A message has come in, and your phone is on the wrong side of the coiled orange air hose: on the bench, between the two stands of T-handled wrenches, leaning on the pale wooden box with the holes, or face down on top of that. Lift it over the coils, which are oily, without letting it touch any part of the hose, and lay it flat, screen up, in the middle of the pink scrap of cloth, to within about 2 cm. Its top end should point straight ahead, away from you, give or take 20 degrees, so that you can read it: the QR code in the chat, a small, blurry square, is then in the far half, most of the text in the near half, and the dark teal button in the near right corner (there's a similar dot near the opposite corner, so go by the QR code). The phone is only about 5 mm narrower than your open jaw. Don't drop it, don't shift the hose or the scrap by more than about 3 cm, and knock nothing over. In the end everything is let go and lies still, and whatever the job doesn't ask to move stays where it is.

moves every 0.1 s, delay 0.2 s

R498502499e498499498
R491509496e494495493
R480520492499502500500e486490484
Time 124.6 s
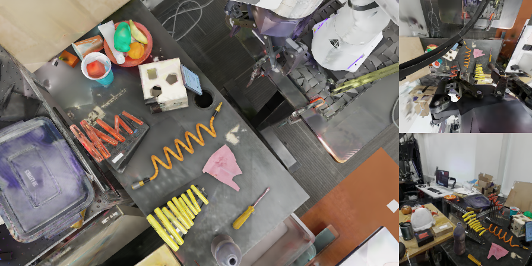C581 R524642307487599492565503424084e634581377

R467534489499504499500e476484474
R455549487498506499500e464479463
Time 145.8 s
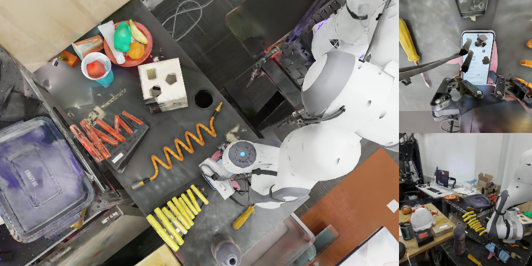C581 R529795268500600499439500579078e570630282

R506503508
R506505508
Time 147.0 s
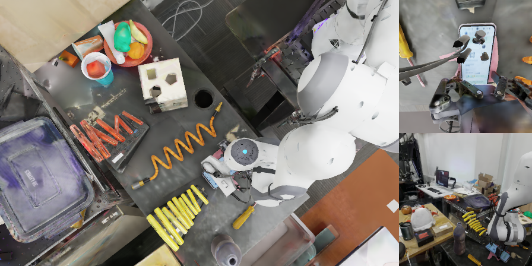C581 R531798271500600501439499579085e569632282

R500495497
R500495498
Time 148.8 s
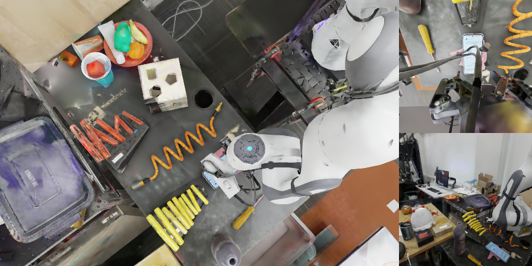C581 R531774270501600501439500579085e580611287

R499498499
hold
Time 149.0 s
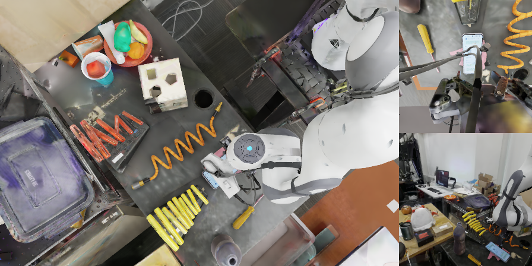C581 R531773270501600501439500579085e580611287

hold
hold
hold
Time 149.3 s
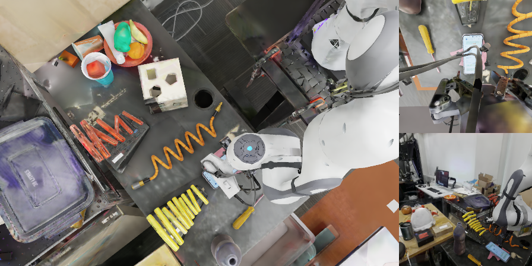C581 R531773270501600500439500579085e580610287

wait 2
R498514499
R497528499500499501500
R495542498
R494551497500497501500
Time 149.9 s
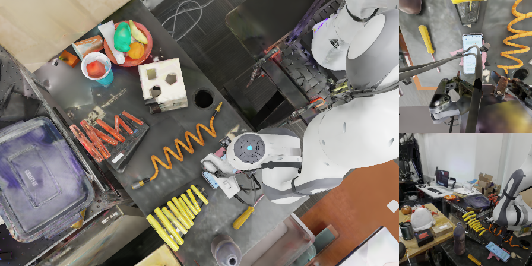C581 R531774270501600500439500579085e579611287

R493552496
R493549495
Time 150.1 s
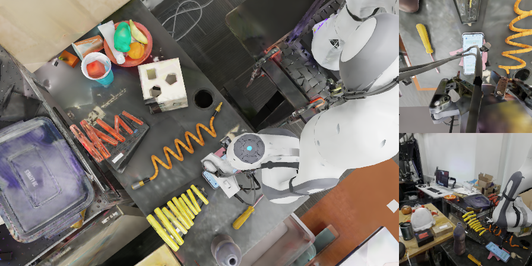C581 R531778270501600501439500579085e577614286

R494543494
R495537493
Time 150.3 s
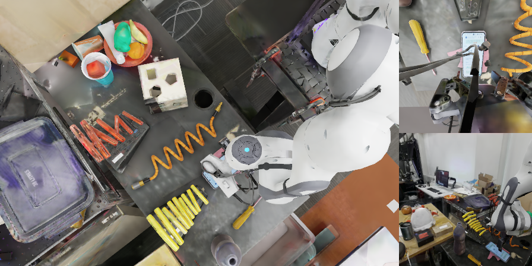C581 R530784270501600501438500578085e574619285

R496531494
R497527495
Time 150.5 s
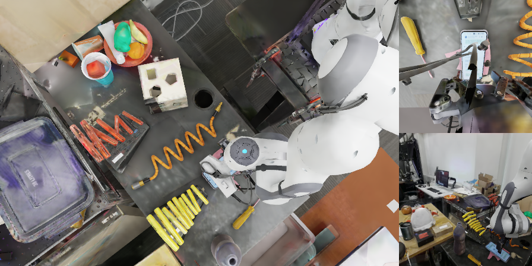C581 R530788270501600502438499578085e573623283

R497525495
R498523496
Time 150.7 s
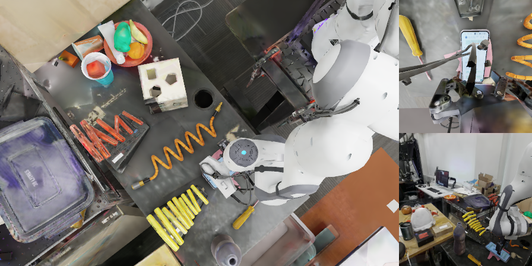C581 R530790270501600502438499578085e572625283

R498521496
R499521497
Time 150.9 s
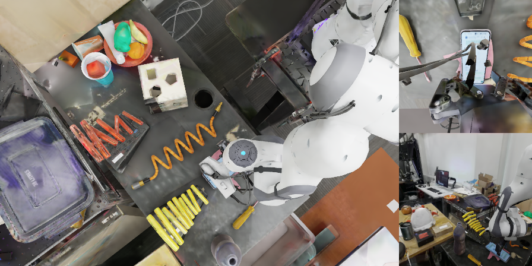C581 R529792269501600501438499578085e571626283

R499522497
R499520498
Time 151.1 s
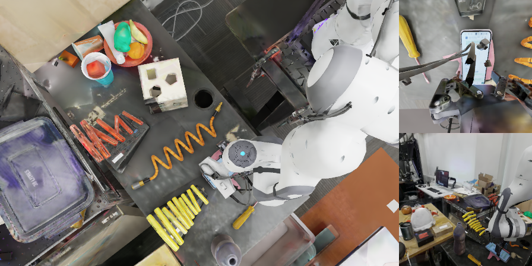C581 R529793269501600501438499578085e571628282

R499518498
R499515498
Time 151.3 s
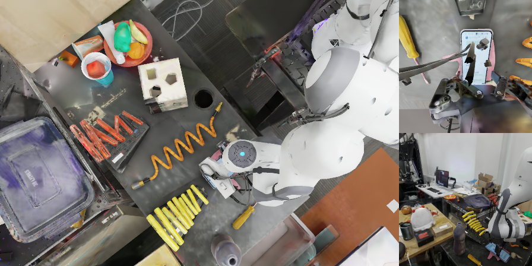C581 R529794269501600501438500578085e570629282

R499514498
R499513498
